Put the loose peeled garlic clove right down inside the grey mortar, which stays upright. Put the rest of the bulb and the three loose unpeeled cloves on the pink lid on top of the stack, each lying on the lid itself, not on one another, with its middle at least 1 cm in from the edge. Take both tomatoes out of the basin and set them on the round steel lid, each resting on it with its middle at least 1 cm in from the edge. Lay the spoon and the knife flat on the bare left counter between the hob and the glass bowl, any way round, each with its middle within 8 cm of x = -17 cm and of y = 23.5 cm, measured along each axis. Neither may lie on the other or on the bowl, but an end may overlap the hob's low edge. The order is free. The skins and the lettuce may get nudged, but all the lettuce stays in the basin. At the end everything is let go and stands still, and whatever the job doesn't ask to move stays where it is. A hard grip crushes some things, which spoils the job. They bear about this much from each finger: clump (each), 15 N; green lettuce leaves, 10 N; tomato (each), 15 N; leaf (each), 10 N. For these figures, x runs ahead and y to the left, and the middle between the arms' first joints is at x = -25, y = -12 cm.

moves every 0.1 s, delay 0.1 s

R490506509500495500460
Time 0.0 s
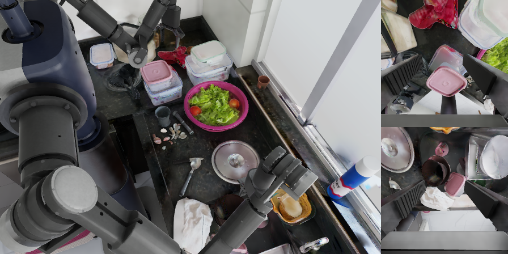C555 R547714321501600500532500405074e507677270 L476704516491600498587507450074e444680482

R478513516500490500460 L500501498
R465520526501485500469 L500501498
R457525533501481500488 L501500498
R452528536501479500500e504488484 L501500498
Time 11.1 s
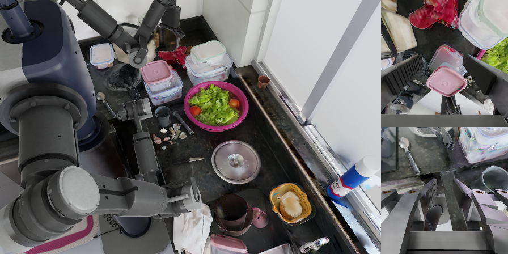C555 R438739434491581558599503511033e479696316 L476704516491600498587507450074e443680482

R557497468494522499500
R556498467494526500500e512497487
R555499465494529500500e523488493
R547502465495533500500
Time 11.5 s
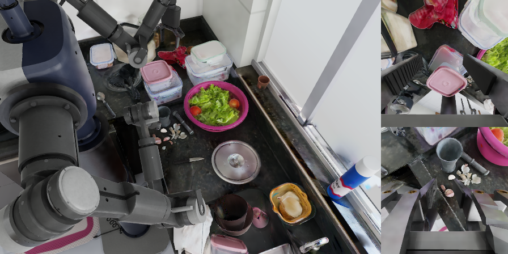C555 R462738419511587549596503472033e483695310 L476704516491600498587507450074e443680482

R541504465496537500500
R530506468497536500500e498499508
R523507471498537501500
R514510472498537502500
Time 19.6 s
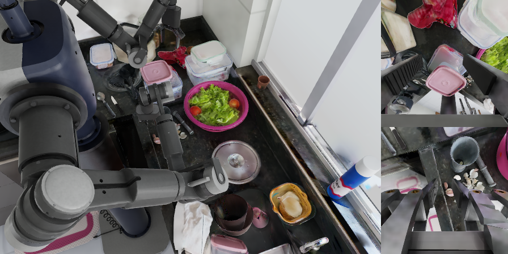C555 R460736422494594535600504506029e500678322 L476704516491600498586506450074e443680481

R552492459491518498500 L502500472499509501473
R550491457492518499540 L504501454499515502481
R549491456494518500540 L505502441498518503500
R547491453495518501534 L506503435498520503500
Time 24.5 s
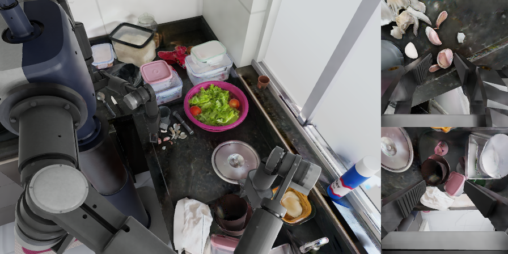C555 R547714321501600500532500405072e515648249 L462765418500600500483500401044e401708463

L500502499
hold
L500501500e494501494
L500502500e493501493
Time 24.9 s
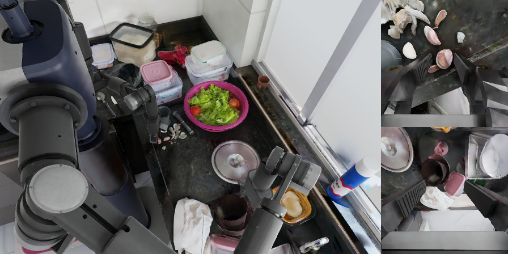C555 R547714321501600500532500405072e515648249 L462766418500600500483500401044e401709462

L499503498
L500502499
L500502499
L500502499
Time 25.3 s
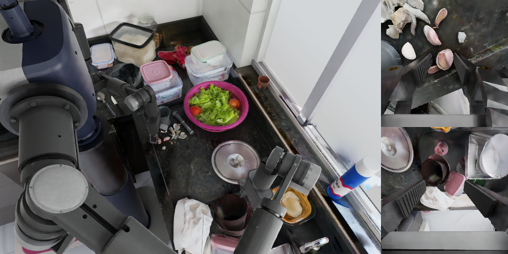C555 R547714321501600500532500405072e515648249 L462767418499600500483500401044e399709461

L500502500
L500500500
L500500500
L500500500
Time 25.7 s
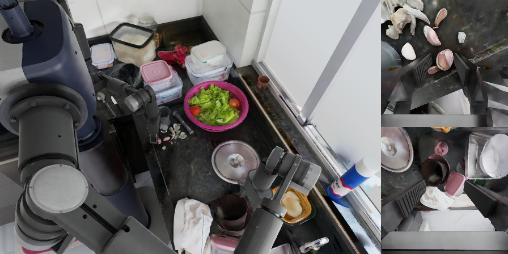C555 R547714321501600500532500405072e515648249 L462767418500600500483500402045e399709461

L499499500
hold
L500497500500500500475
L500495500500500500475
L501495498500500500483
L500496497500501500492
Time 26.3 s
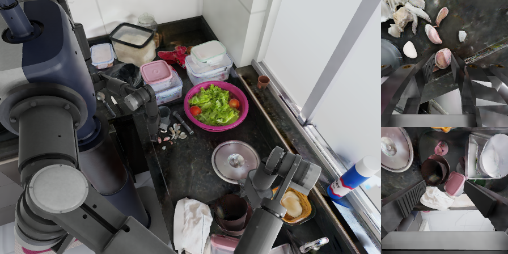C555 R547714321501600500532500405072e515648249 L462766418499600501483500401029e399709461

L501498499499500500492
L501500500499500500492
hold
hold
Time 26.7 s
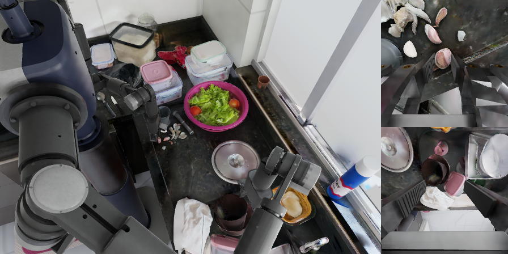C555 R547714321501600500532500405072e515648249 L462766418499600501483500401029e400708460

L500485499500500500506
L500471500
L503454501
L504442503499500501500
L509439513499500505500
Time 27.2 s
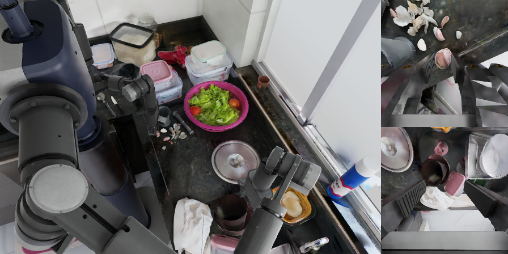C555 R547714321501600500532500405072e515648249 L461751420497600501483501402029e405706457

L513440523500500508500
L516443531500499510500
L518445537500500512500
L521446542500499511500e557462530
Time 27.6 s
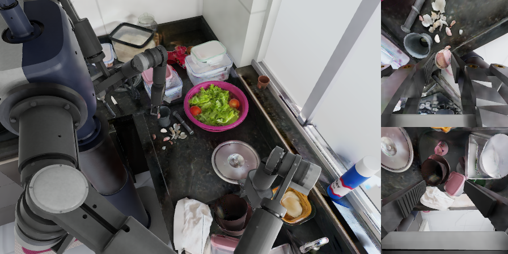C555 R547714321501600500532500405072e515648249 L464727430482598500482497402029e425696458

L519448543500499511500
L516456551500499508500
L511464554499499507500
L507476559498499504500e515482551
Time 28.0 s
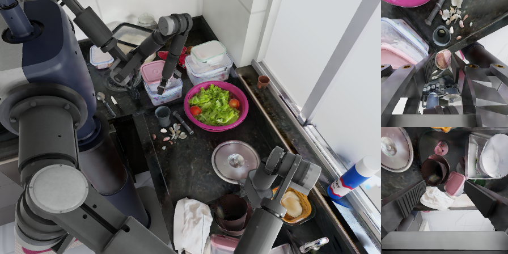C555 R547714321501600500532500405072e515648249 L469707449466594500483494402029e442683469

L504486563498498501500e505489564
L501497567500498499500
L498504563499498499500
L496515541
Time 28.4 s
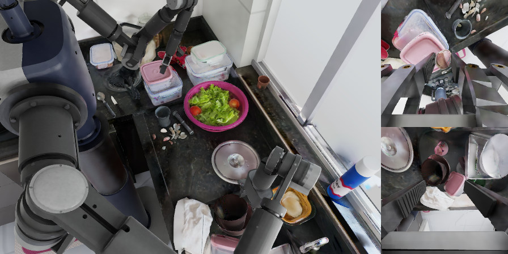C555 R547714321501600500532500405072e515648249 L470703474464593497483490402029e444678490

L496524522e481504541
L495525511e482503535
L494521510
L496512505
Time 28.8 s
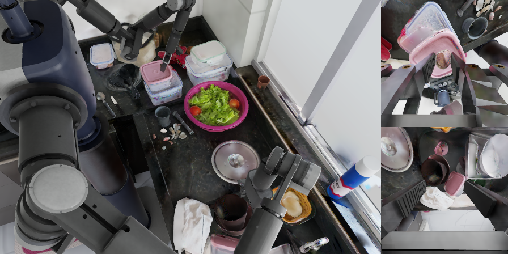C555 R547714321501600500532500405072e515648249 L469711483464593496485490402029e438680504

L498504502
hold
hold
hold
L500500500499500499514
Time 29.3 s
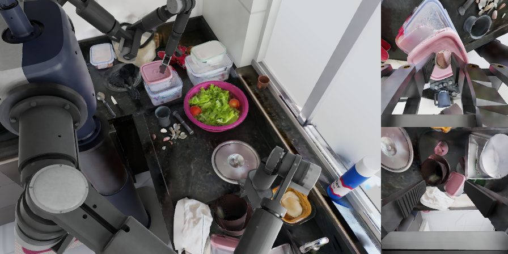C555 R547714321501600500532500405073e515648249 L468713484464593496485490402029e436681505

L500500499499500499514
L500500500500500500511
hold
hold
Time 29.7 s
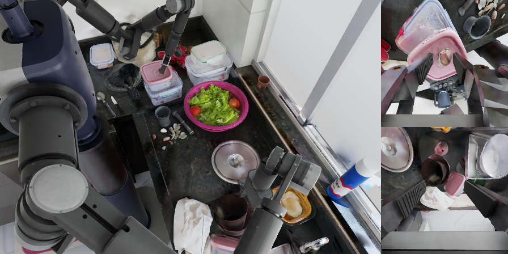C555 R547714321501600500532500405073e515648249 L468713484465593496485490402041e436681506

hold
hold
L502487500
L505474500
L511468485
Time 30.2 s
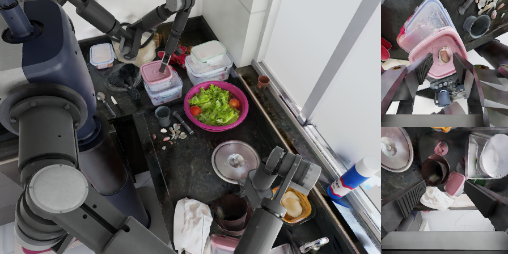C555 R547714321501600500532500405073e515648249 L469710484464593496485490402041e438679505

L515467469501500499500e527475488
L516484451502501499500e524480483
L514500444503502498500
L510511439501506497484
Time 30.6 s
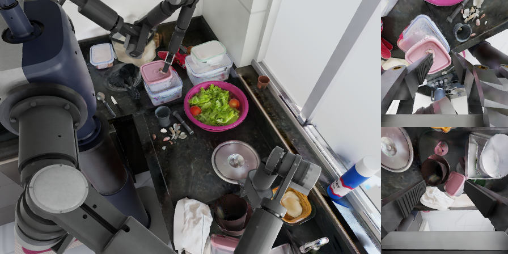C555 R547714321501600500532500405073e515648249 L474701469466594498485492401041e447672498

L508517439500511496484
L505525442498516494489e506498485
L502531445497521492500e502502490
L501538453498525489500
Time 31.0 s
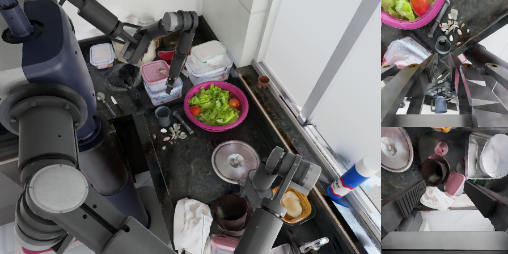C555 R547714321501600500532500405073e515648249 L478710443473596501467492406022e450672487

L498542454496527488500
L496544456496527489500
L496545458496527490500e477531479
L496545469497521492500e464542470
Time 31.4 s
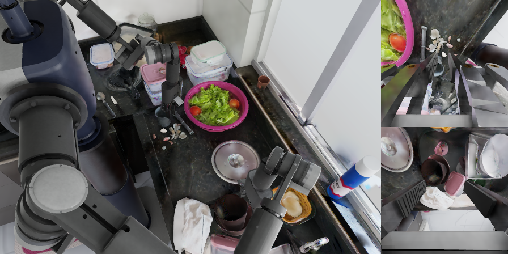C555 R547714321501600500532500405073e515648249 L480727424493600503431497428022e446679482

L493546474497514495500
L492545483498508499500
L494543492499503500500e472523488
L496534498e476518489
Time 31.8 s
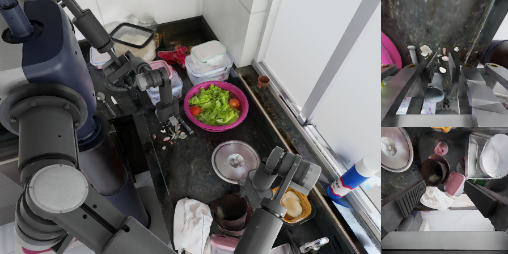C555 R547714321501600500532500405073e515648249 L479746415501600500418501443022e433692474

L495526499
L497513499
L498504501e495503495
Le497502495
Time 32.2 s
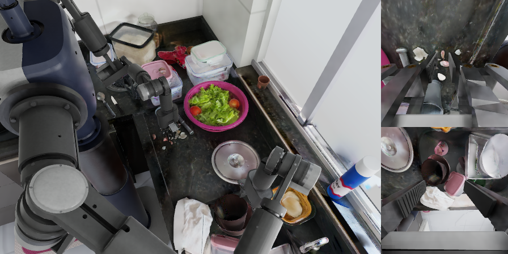C555 R547714321501600500532500405073e515648249 L478754414501600500418501443022e427697472

L498501498
L500500500
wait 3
L501510501501499501500
L501519501
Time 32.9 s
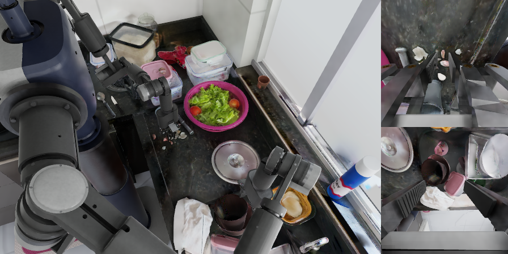C555 R547714321501600500532500405073e515648249 L478755415501600500418501443022e426698471

L500519501e487508489
L499517501e484509486
L497515498
L498513499
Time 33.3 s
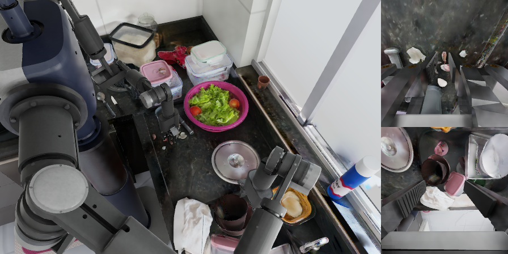C555 R547714321501600500532500405073e515648249 L479762415500600501418501442022e422700468

L500508501501500500478
L499502501501500500478e496502494
L500500500500500500488e496502494
L499500498499500501493
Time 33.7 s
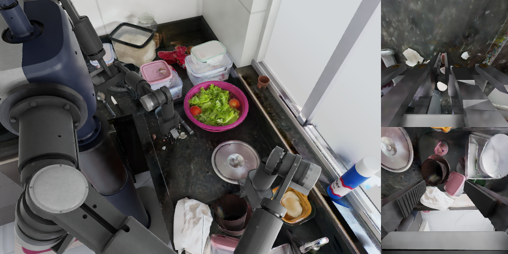C555 R547714321501600500532500405073e515648249 L479765415501600502418501442008e421701467

L500500500500500500493
L500500500500500500493
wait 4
L500486500500500500506
L500472500
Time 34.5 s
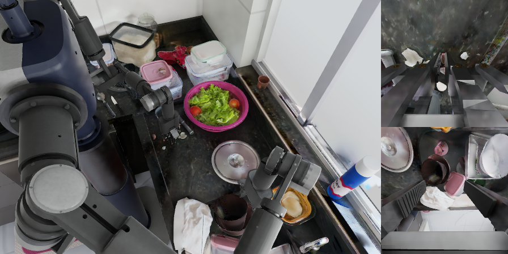C555 R547714321501600500532500405073e515648249 L478764415500600502418501442008e421700466

L502455501500499500500
L502442504500498501500e516489485
L504439515500495505500e523484487
L504442524500492508500
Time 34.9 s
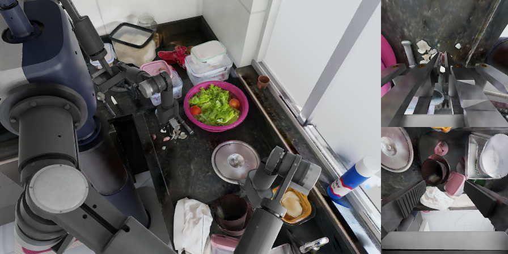C555 R547714321501600500532500405073e515648249 L477745419496600503420498440008e426697463

L505445535501490510500
L504448539502488511500
L504449542502488511500e535469519
L504450545502489511500e532469521
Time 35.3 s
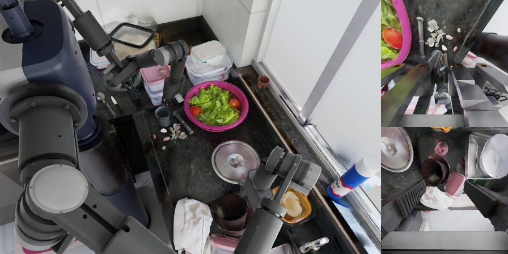C555 R547714321501600500532500405073e515648249 L477725431481598503430488430008e437688462

L502457551502490509500
L498463554501491508500
L493474558500493506500
L489482561499496504500e501494550
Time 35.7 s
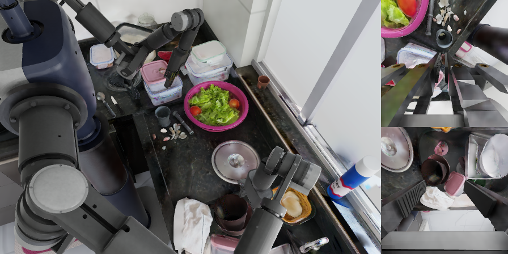C555 R547714321501600500532500405073e515648249 L476706455464593501444479420008e447678473

L486490563498497502500e494498560
L485495567
L484501562499498500500
L484505557
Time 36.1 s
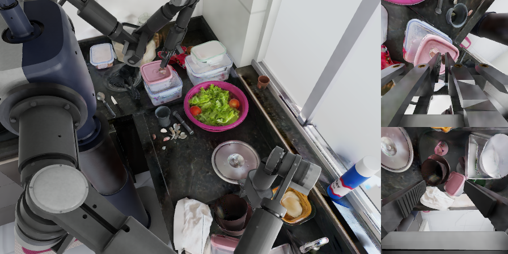C555 R547714321501600500532500405073e515648249 L469702480461592497447475419008e444677494

L488516539e477501550
L492525521e476502543
L493524513
L494520507
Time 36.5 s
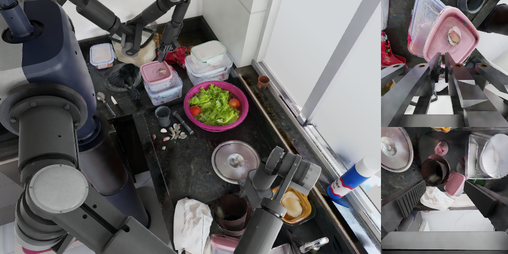C555 R547714321501600500532500405073e515648249 L466709494462592496448475419008e436678510

L496511503
L498503501e496498509
Le498496508
L500500503
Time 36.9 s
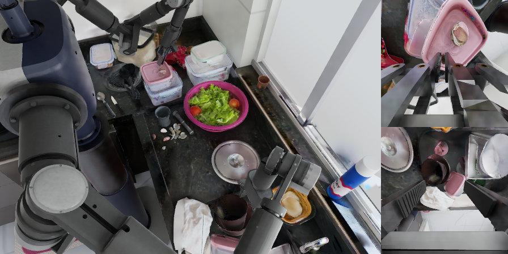C555 R547714321501600500532500405073e515648249 L464713495461592496448474419008e433679514

hold
hold
hold
L500500500499500500514
L500500500499500500514
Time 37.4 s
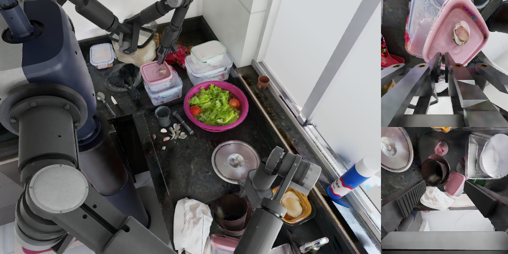C555 R547714321501600500532500405073e515648249 L464713495461592496448475419009e432679514

L500500500500500500511
hold
hold
hold
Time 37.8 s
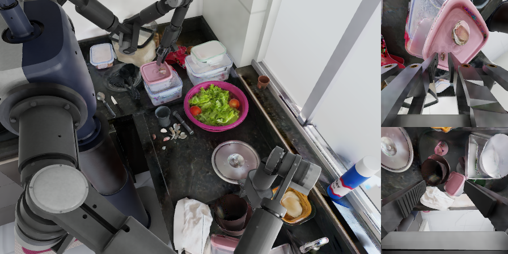C555 R547714321501600500532500405073e515648249 L464713495461592496448474419019e433678514

hold
L502488500
L505475501
L512469487
L515467473501500499500e526476493
L515482454501501498500e523482488
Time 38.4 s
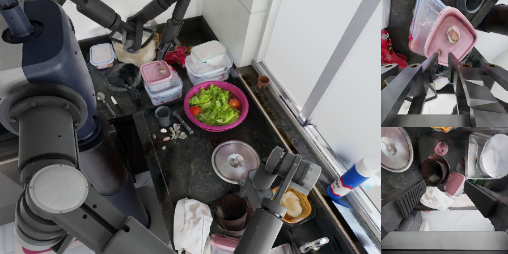C555 R547714321501600500532500405073e515648249 L467703491461592496448474418019e439674511

L513498446502501497500
L512505440
L511506438501501498500
L508512439502495496511e512497476
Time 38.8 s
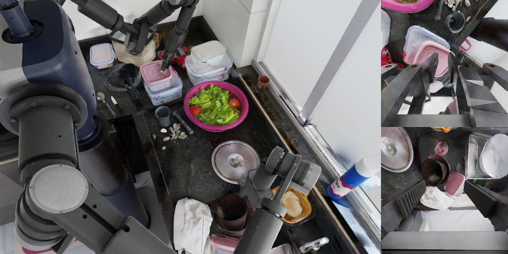C555 R547714321501600500532500405073e515648249 L472701472464593498448478418019e446671503

L506517440503490495511e507500481
L503526448505483494508
L499533448505477492500
L494539453505472490500
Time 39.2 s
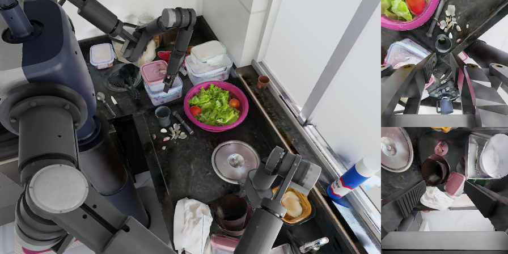C555 R547714321501600500532500405073e515648249 L476708448472596497463487408028e449673492

L491543457505469489500e472536478
L490545462505469490500e469535477
L488545464505471491500
L489545471503479494500
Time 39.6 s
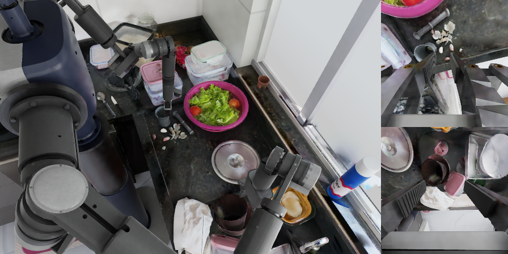C555 R547714321501600500532500405073e515648249 L475728429493600498515499401028e437688481

L491545480502486496500
L493544489502492498500e468523484
L494541496501497500500e469521485
L494532496
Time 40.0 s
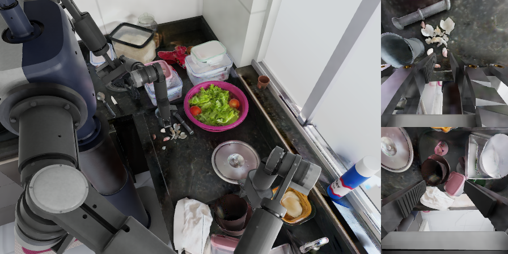C555 R547714321501600500532500405073e515648249 L473746421500600500533500406028e425698475

L496525499
L498513501e490506495
L498504502e493504493
L498501498
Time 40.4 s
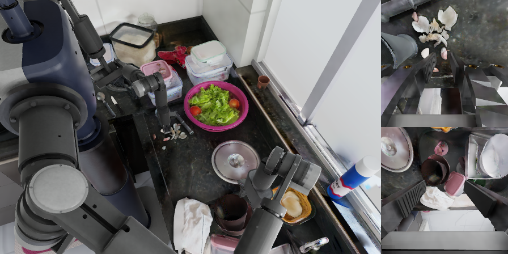C555 R547714321501600500532500405073e515648249 L473754421500600499534500406028e419701473

hold
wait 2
L498510499
L495519498501499500500
L495520500e484508490
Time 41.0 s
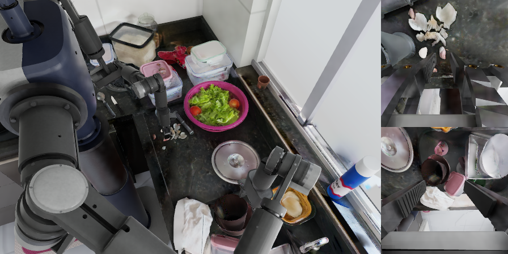C555 R547714321501600500532500405073e515648249 L473756420500600499534499406028e418702472

L497518500e483508488
L496516497
L497513499
L499507500500500500480
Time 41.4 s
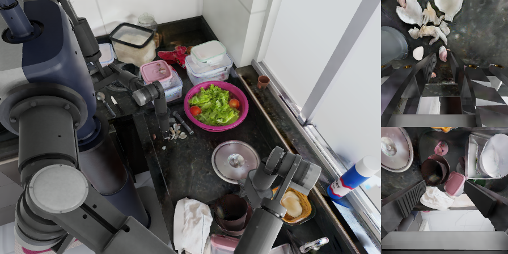C555 R547714321501600500532500405073e515648249 L471764420500600500535500406028e413705469

L500502501500500500480e495502494
L500501501500500500488e496502494
L498501498500500500494
L499500499500500500494
